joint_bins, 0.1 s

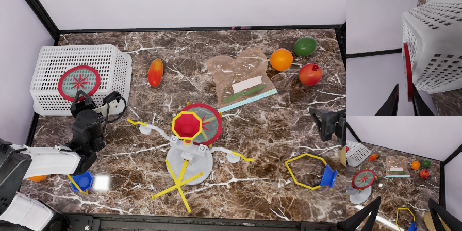R joints 21 51 62 -46 -1 -1, 269 -310 293, 77 27 -58, 33 -94 0, 95. L joints -28 96 26 57 -53 80, 380 353 129, 89 44 -16, -15 -5 -99, 24. Camera -6 -5 850, 41 8 -91, 4 -100 -7

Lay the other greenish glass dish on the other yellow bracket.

128 128 128 128 128 128 255 128 128 128 127 129 128 0
